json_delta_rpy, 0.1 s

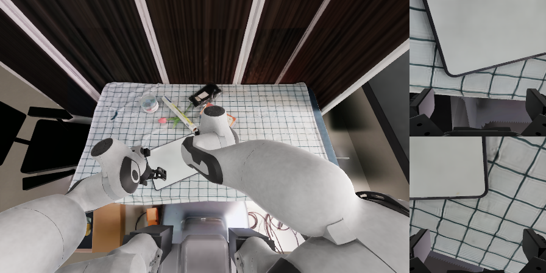R 381 -40 107, -27 2 -96, 35 -93 -11, 85. L 289 204 106, -15 -23 -96, 24 -95 19, 85. Camera 186 -22 865, 40 1 -92, 3 -100 0

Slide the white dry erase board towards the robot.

{"right": {"position": {"x": 0.7, "y": 1.3, "z": -11.3}, "rotation": {"roll": 0.2, "pitch": 0.1, "yaw": 0.5}}, "left": {"position": {"x": 0.2, "y": -0.1, "z": -11.2}, "rotation": {"roll": 0.0, "pitch": 0.1, "yaw": 0.4}}}
